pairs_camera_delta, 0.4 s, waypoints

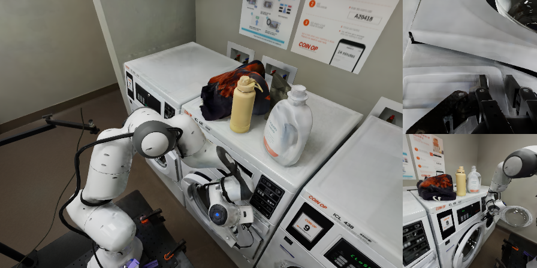R 202 393 1014, 42 34 84, -66 -52 54, 23. Camera 663, 0 -73 -69

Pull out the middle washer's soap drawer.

position x=-55 y=+35 z=-32 rotation rx=-0.3 ry=-0.3 rz=-0.2 grip=-23
